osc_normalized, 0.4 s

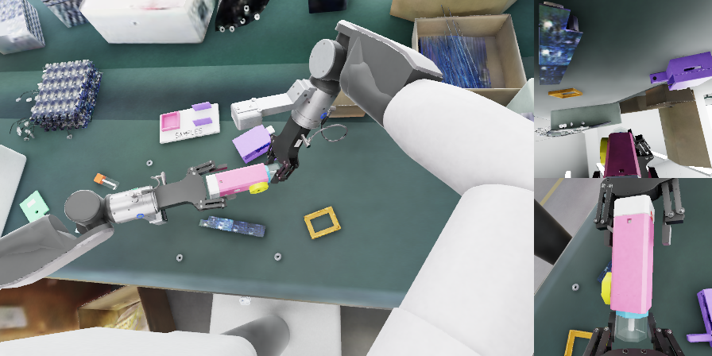R 386 -87 122, -44 50 -75, 87 43 -24, 35. L 350 8 151, 36 -88 -31, 93 33 13, 59. Camera 152 -204 737, 33 19 -92, 6 -98 -18

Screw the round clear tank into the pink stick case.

[-0.001, -0.005, -0.003, -0.002, -0.002, 0.002, 0.38, -0.048, 0.115, 0.038, 0.001, 0.004, -0.001, -0.70]
